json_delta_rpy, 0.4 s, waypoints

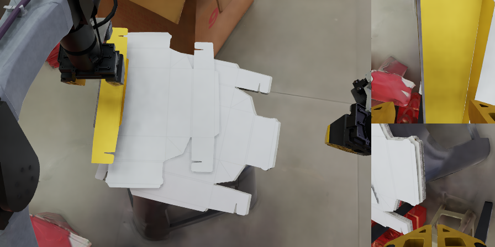R 336 -245 88, 5 50 -87, -11 -86 -50, 0. L 413 212 94, -2 0 -100, 9 -100 0, 55. Camera 118 7 700, 34 4 -94, 10 -99 0

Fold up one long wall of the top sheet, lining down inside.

{"right": {"position": {"x": 0.4, "y": -0.1, "z": 1.1}, "rotation": {"roll": -0.1, "pitch": -0.1, "yaw": -0.1}}, "left": {"position": {"x": -0.2, "y": 2.5, "z": -13.4}, "grip": 0.49}}
